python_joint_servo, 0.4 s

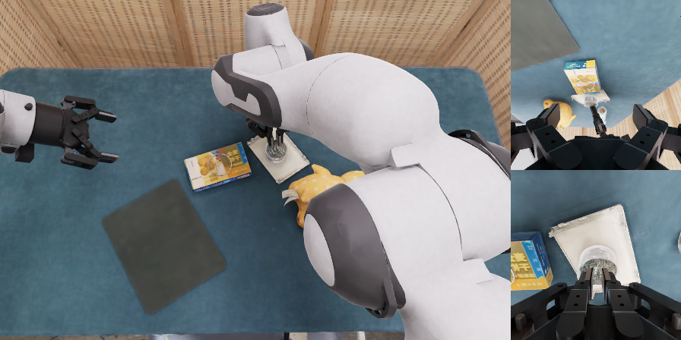R joints 17 40 3 -94 -2 113 -43, 564 -56 66, -33 -11 -94, 31 -95 1, 12. L joints 1 7 21 -133 -55 116 -90, 491 289 191, 16 -69 -70, 97 23 0, 85. Camera 167 -16 874, 36 1 -93, 4 -100 1
right.servo_j([0.292, 0.698, 0.047, -1.636, -0.033, 1.977, -0.748])
right.gripper.move(0.012)
left.servo_j([0.021, 0.129, 0.363, -2.323, -0.959, 2.028, -1.564])
left.gripper.move(0.085)

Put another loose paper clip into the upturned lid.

right.servo_j([0.279, 0.701, 0.047, -1.633, -0.012, 1.982, -0.725])
